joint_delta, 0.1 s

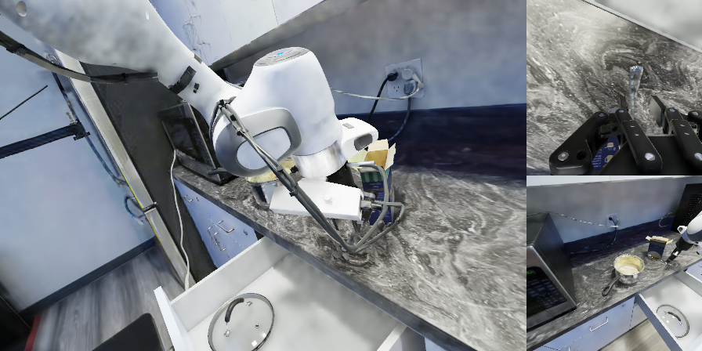R joints -14 17 5 -130 20 161 -48, 589 -76 40, 25 10 -96, -34 94 1, 35. Camera 270 -377 356, 46 81 -36, 77 -57 -30

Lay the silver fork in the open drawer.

R500518505508504515489501
